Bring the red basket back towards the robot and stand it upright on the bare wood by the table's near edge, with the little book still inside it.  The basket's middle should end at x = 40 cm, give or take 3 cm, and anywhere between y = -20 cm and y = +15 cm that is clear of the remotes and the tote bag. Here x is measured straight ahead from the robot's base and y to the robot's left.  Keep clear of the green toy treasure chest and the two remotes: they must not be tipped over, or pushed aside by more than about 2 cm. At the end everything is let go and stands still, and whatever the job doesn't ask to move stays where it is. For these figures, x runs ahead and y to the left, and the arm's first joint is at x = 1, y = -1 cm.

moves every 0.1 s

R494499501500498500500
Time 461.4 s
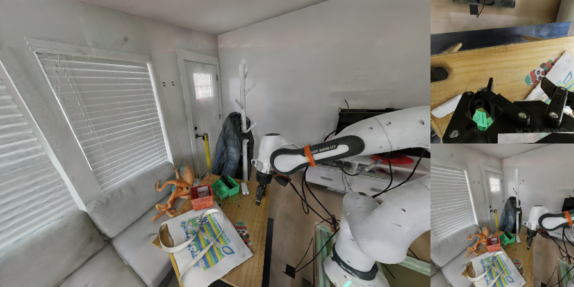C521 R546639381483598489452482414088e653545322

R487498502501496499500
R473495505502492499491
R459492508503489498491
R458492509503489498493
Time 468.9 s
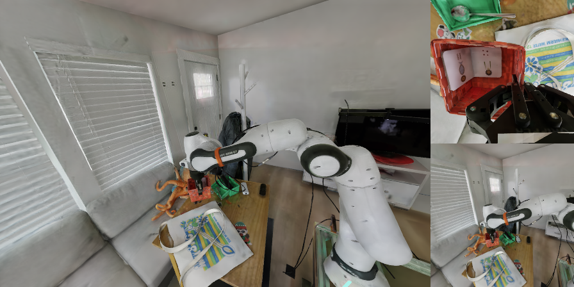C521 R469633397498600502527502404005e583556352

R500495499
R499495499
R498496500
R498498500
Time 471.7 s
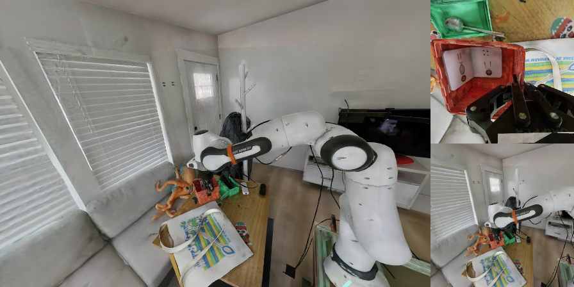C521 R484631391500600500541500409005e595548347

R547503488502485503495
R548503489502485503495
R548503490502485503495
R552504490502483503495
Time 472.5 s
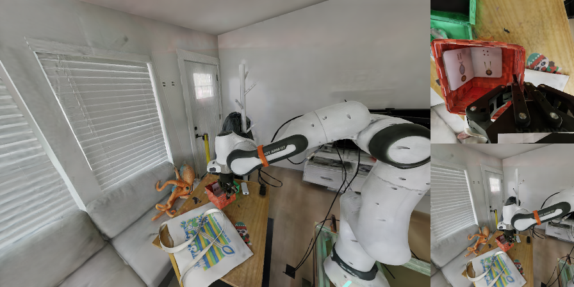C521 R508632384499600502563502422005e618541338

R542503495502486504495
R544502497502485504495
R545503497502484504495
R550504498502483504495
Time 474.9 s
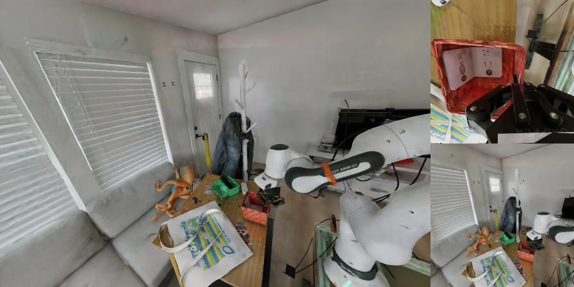C521 R556649377493600501591507459005e663549322

R499511509503496501495
R499512509503496501495
R499509509502496501495
R500507509502496501495
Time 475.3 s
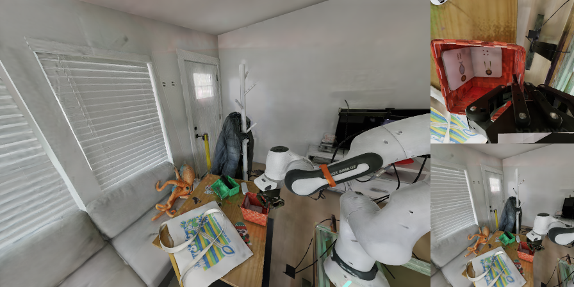C521 R556651377493600501591507459005e662549322

R500506508502497501495
R500506508502497501495
R500506508502497501495
R500506508502497501495
R501505506502497501495
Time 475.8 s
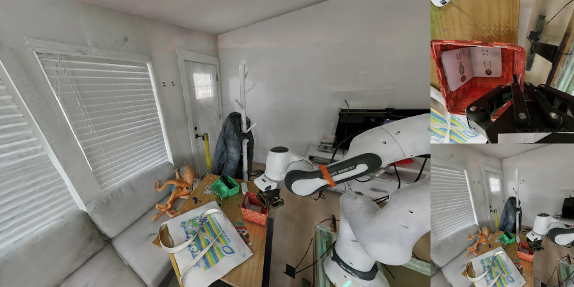C521 R556652378492600502591508460005e662548323

R501503504
R501502502
hold
hold
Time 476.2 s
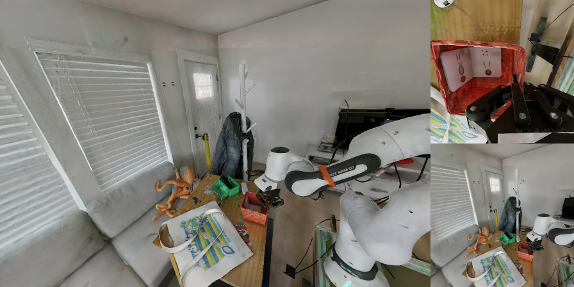C521 R556652379491600503592509462005e662548323

hold
hold
R501501499500500499531
R501501499500500499531
R501501499500500499529
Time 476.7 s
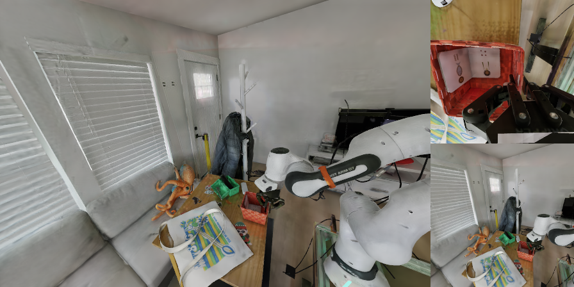C521 R556653379492600503592508462017e662548323

R499498499500500500519
R497496500500500501510
R497496500
R497496500
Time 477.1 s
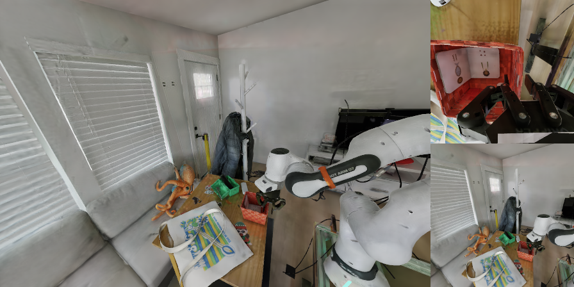C521 R556654379492600503592508462036e662548323

R498496500
R498496500
R498496500
R499497499
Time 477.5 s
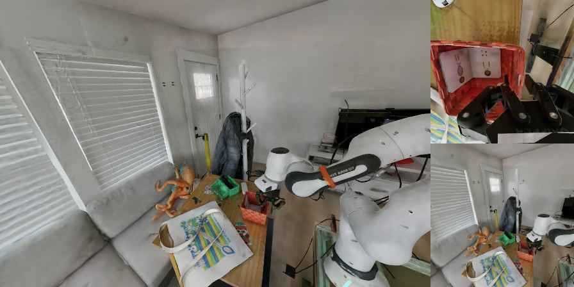C521 R556653379492600504592509462036e662548323

R500499499
R501493498499500500514
R502487498499500499514
R503473497499500499511
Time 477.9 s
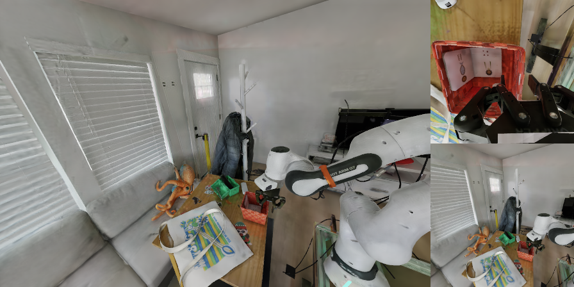C521 R556651380491600504592509462050e663549323

R505461496
R505453495
R505449494
R505457493
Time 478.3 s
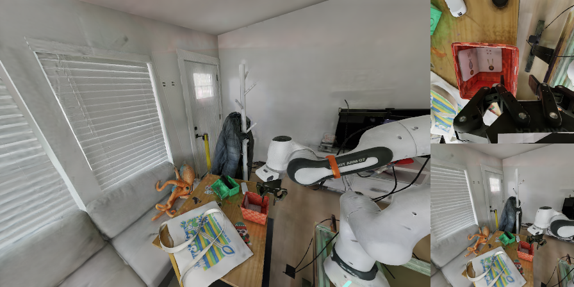C521 R557640380492600504592509462050e667551321

R504466492
R502481492
R501492491
R499499492
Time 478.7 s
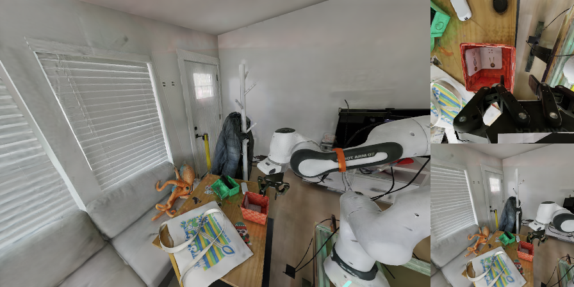C521 R558631380491599505592510462050e670553319

R499501492
R499501492
R499501492
R498501493
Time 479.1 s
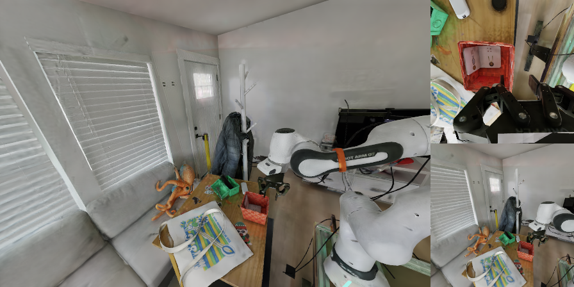C521 R558631379492600504592509462050e670553319

R498500496
R498500498
hold
hold
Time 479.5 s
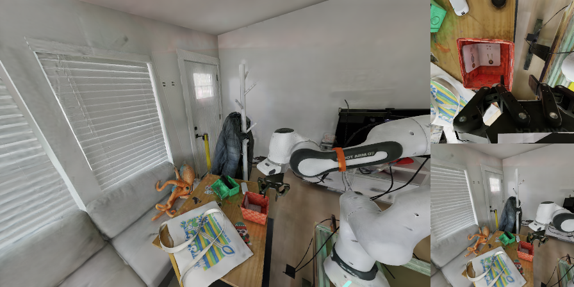C521 R558631378492600503592508462050e670553320

hold
hold
hold
hold
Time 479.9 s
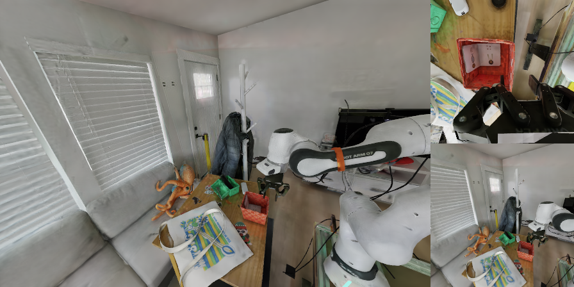C521 R558632378492600503592508462050e669553320

hold
hold
hold
hold
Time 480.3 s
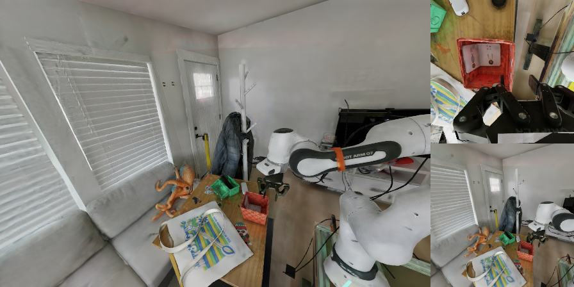C521 R558632378492600503592508462050e669553320

hold
hold
hold
hold
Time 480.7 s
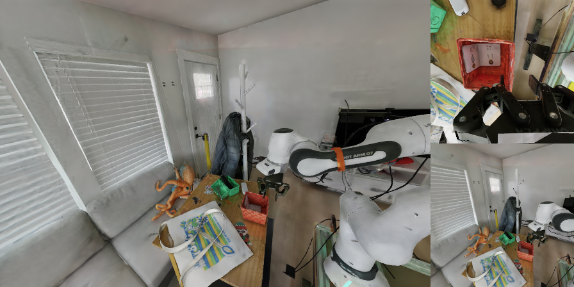C521 R558632378492600503592508462050e669553320

hold
hold
hold
hold
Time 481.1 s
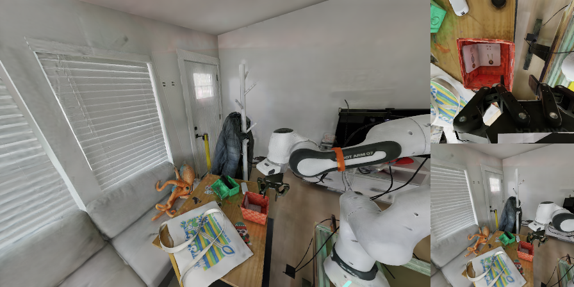C521 R558632378492600503592508462050e669553320

done
